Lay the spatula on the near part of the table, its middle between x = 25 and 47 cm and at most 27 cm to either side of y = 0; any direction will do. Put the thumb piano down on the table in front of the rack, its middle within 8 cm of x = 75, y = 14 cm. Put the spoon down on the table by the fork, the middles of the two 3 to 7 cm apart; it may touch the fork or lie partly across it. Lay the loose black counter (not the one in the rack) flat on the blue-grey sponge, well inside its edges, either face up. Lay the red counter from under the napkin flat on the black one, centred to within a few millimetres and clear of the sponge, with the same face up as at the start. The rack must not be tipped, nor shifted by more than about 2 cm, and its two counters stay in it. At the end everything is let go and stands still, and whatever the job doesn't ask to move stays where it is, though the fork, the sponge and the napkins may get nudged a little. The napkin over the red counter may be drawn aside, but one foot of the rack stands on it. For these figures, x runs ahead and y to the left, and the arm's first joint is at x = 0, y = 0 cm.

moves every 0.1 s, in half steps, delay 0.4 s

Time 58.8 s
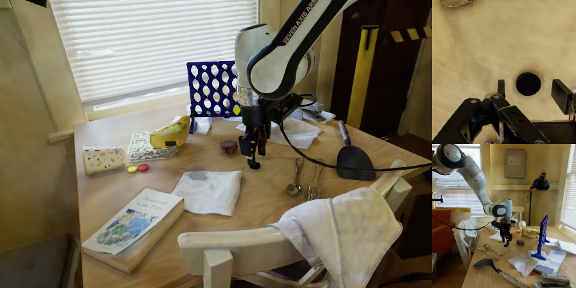C528 R522608420502600500441501419058e597469368

hold
hold
hold
hold
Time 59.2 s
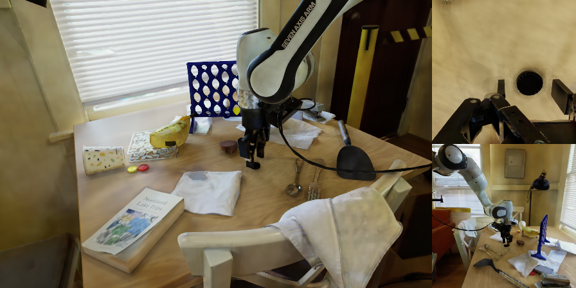C528 R521610420500600500441500419058e597470369

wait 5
R503504497
R503510497
R504512495
R502516494
R502518494
R502516494
R501512498
R499508497
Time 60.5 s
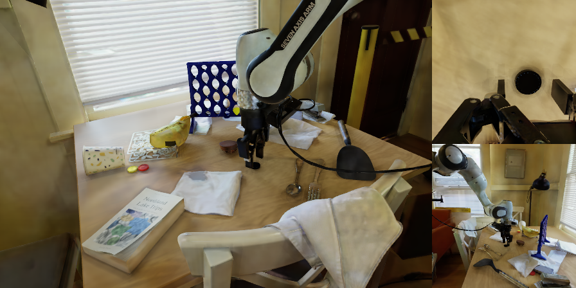C528 R520610420500600500441500419058e597471369

R498506499
R498506499
R498506499
R499506497
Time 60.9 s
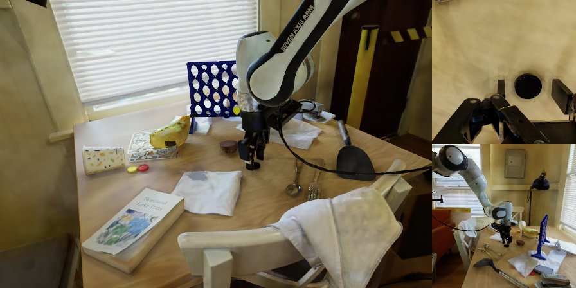C528 R521612420500600499441500419058e596471369

R501506498
hold
hold
hold
hold
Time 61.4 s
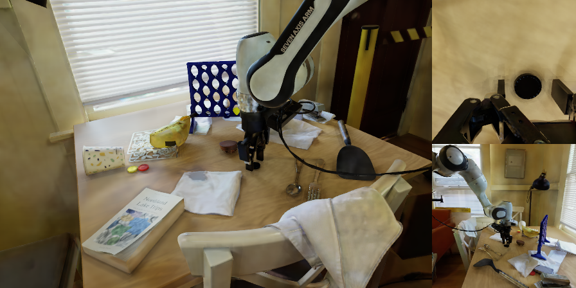C528 R520612420500600500441500419058e596472369

R502498501501500498460
R502498501501500498460
R502498501501500498460
R502498501501500498460
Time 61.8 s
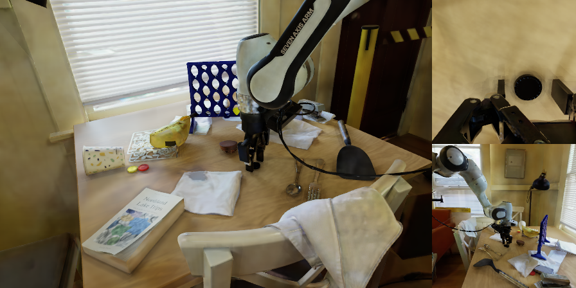C528 R520613420500600500441500419058e596472369

R502498501501500498465
R504498501501500498470
R504498501501500498470
R504498501501500498470
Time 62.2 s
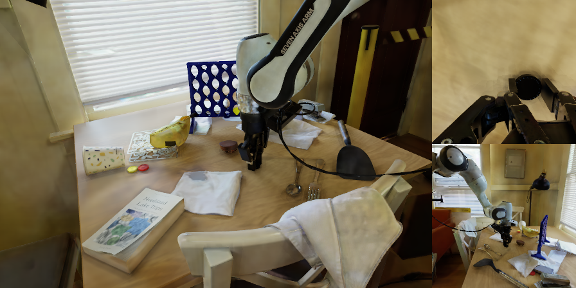C528 R520613420500600500441500419033e596472369

hold
hold
hold
hold
R503482499
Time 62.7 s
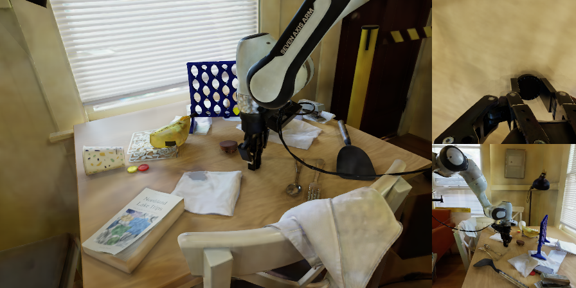C528 R520613420500600500441500419030e596472369

R503464499
R507426505500496500490
R511390511500494500490
R532390527498484499490
R553404540498474499490
R570428548498468499490
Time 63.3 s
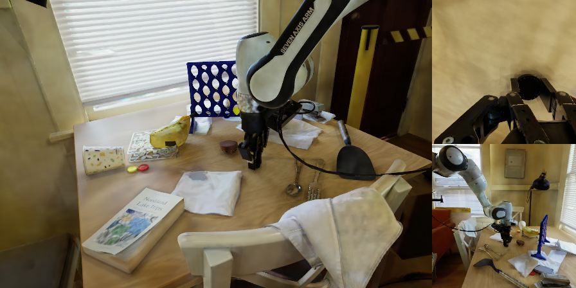C528 R520611420500600500441501419030e596471368

R579458556498464499490
R583478557498460499490
R577488555497460501490
R574490554497460501490
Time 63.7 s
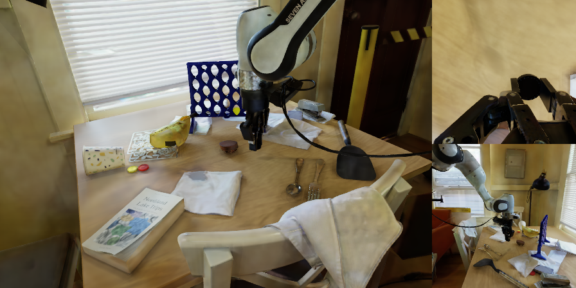C528 R523598425501600501447501415030e602465368

R569490554499460502490
R564488552499460504490
R563486554500458504490
R562486556500458504490
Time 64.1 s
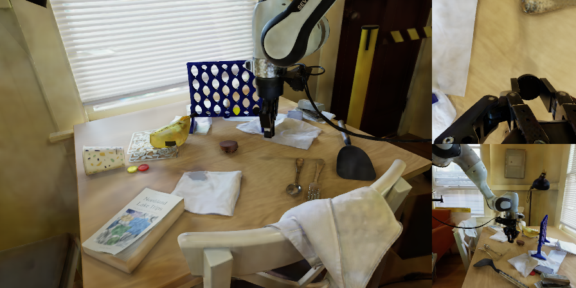C528 R535595435502600500463501407030e608461372

R560486557500460504490
R559488559500458504490
R560488561500458504490
R554488559500460504490
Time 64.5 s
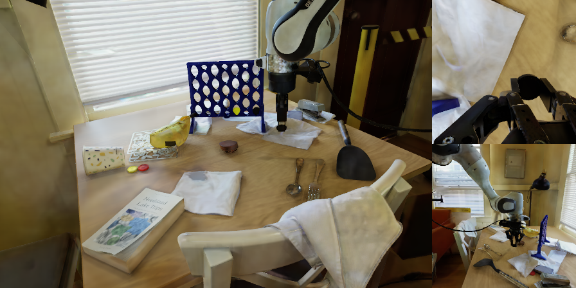C528 R545595444503600499481500402030e611460376

R550488564500458504490
R546488571502456507490
R538488570502460505490
R529488582502460505490
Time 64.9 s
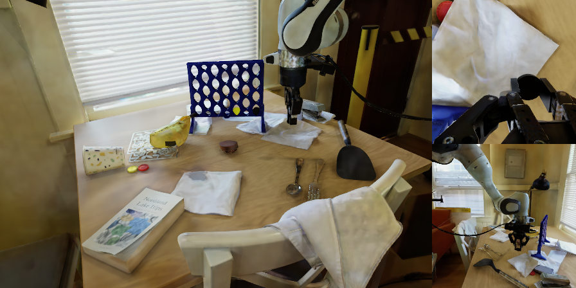C528 R556595454503600499500499400030e615460380

R520490589500458504490
R512494586500460504490
R502502595499460502490
R498506602499458502490
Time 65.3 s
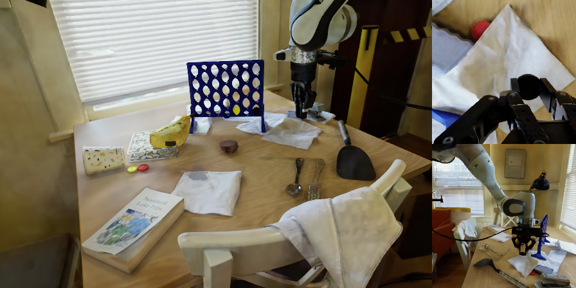C528 R565594463502600499519499402030e619460384

R489508601499460502490
R488520600499462502490
R485528595499466502490
R485532584499470502490
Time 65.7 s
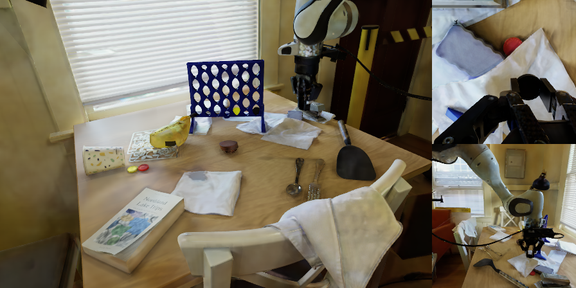C528 R570593474501600500537500407030e621462389

R484528565499478502490
R485532546499486502490
R484534530499490502490
R485534522499492502490
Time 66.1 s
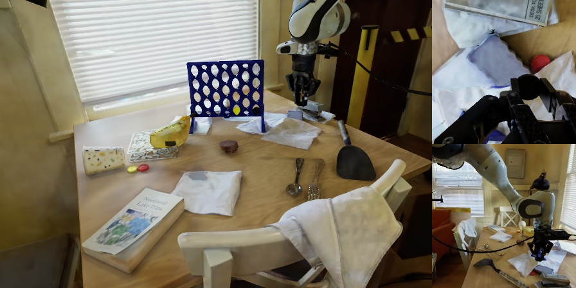C528 R570594486501600501552500415030e620468396

R486530520499494502490
R486526520499494504490
R488520521500496504490
R488518519
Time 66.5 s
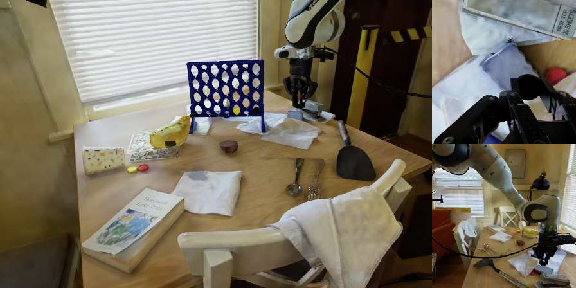C528 R570599491502600500558499418030e619474400

R489520517
R487522517500496504490
R485518518502496505490
R484514520502496505490
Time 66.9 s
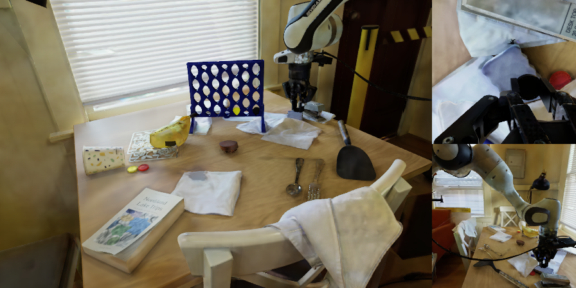C528 R570602492502600500558498419030e618476402

R484510520502496505490
R486506520502496505490
R486504520502496505490
R486504520502498505490
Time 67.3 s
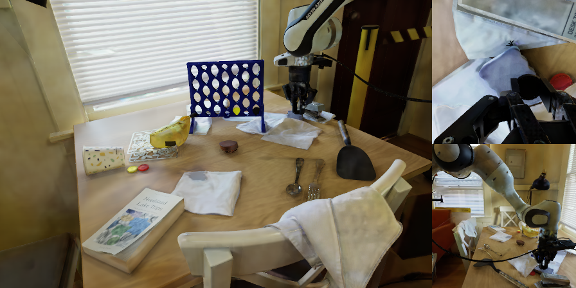C528 R570604491503600499559497419030e618477402

R489504517502498505490
R493506512
R495504507
R497502503
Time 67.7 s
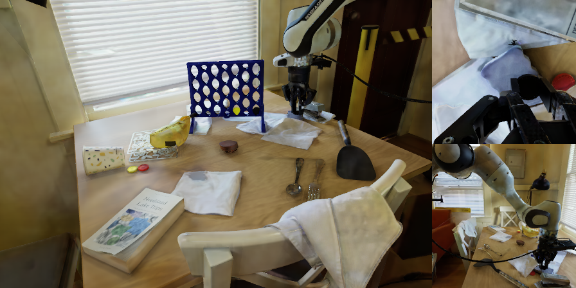C528 R570605492502600499559498419030e618478403

hold
hold
hold
hold
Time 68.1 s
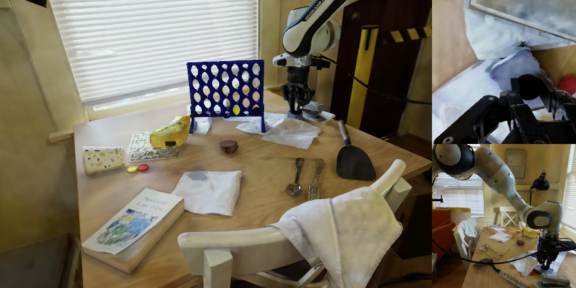C528 R569605494501600500560499420030e618479404

hold
R503502499
R503506499
R503506499500500500514
R503504499500500500512
R503504499500500500512
R503502499500500500505
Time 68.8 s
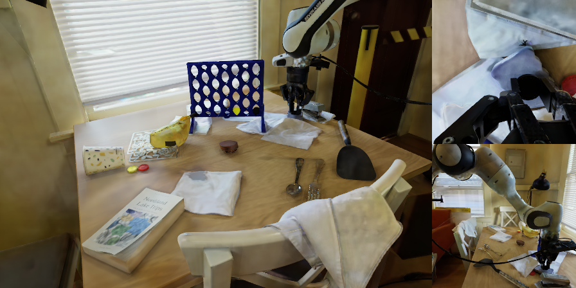C528 R568605494500600500560500420030e618480404

hold
hold
hold
hold
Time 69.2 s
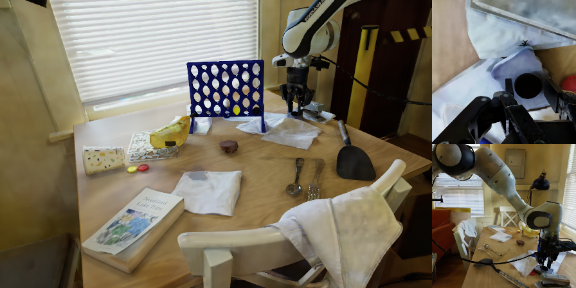C528 R568606494500600500560500420042e618480404

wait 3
R501484498
R501470498
R507454488500490500493
R513440477500480500493
R524448460499468497484
R534462444499460497489
R538476433496454499480
R540486430498450499490
R540494434497452501482
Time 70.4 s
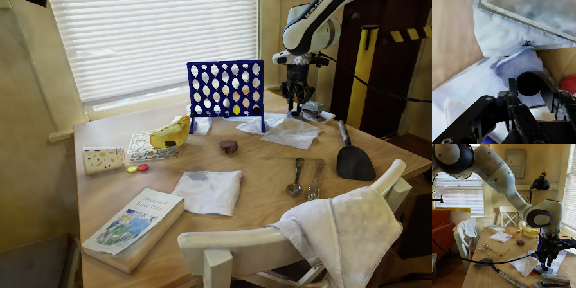C528 R568603495500600501565501424034e619478404

R538498435497454501491
R531512446500464500488
R525520456500472500500
R517520466500482500500
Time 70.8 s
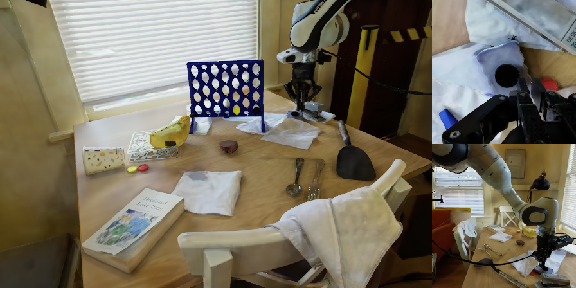C528 R573601489501600501580500440012e622472401

R511520476500490500500
R506516485
R504516491
R502514494
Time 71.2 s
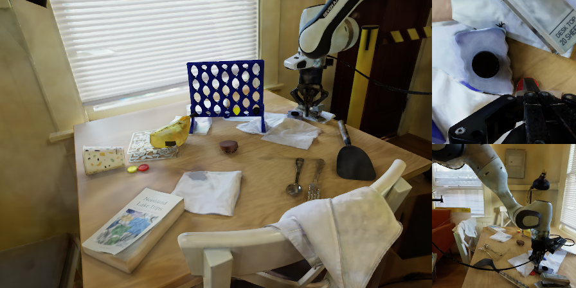C528 R577605483501600500590499456000e625470400

R501514496
R501514498
R501514498
R501514498
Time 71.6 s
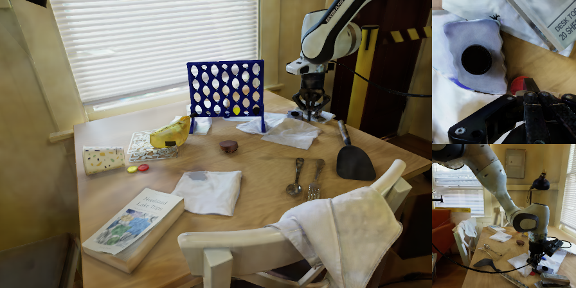C528 R578608480501600501591499459000e625470400

R500514500
R500512500
R500508500
R499504502
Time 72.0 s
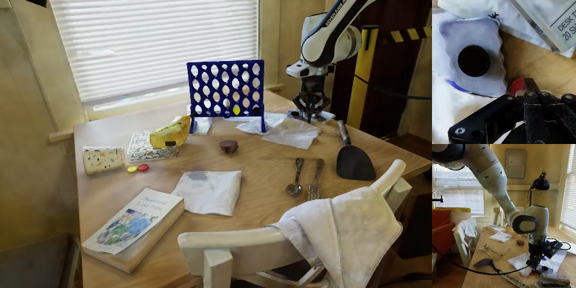C528 R578610480501600501591499459000e624471401

hold
hold
R506502500
R513502501
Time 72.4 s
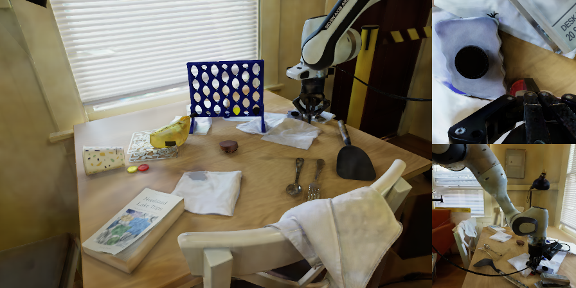C528 R578611480501600501591499459000e624471401

R520502499
R525502497
R528500494
R531500491
R535500488
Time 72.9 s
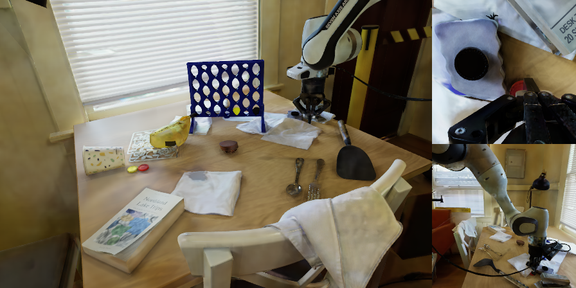C528 R578611480501600501591500459000e624471402

R537500486
R541498483
R541498483
R539498481
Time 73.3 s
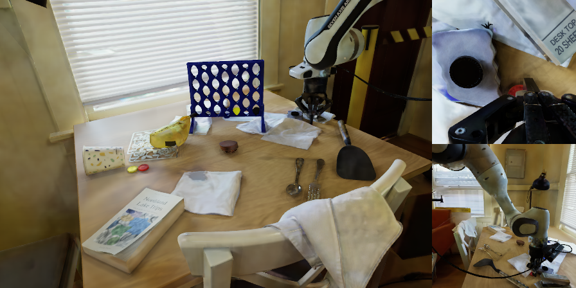C528 R581611482500600501591500459000e626471402

R538498480
R526482482496500499514
R518466486496500499505
R505456487496500499517
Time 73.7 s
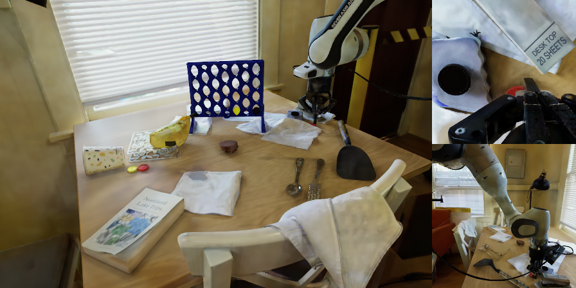C528 R584611482500600502591501459000e627471402

R494448487496500499508
R488456481496500499527
R486468480494500498516
R491480479494500498514
